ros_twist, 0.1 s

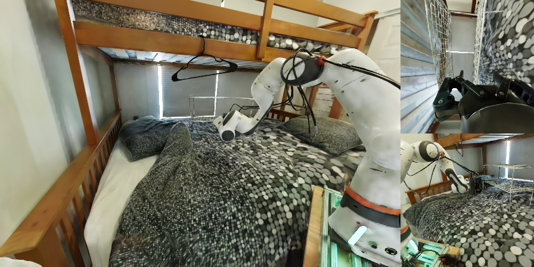R 747 -327 197, 58 -81 -6, -5 4 -100, 88. Camera 169 634 509, 60 -72 -35, -76 -65 3

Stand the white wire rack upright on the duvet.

twist: {linear: {x: 0.000, y: 0.000, z: 0.000}, angular: {x: 0.00, y: 0.00, z: 0.00}}
gripper: {position: 0.088}
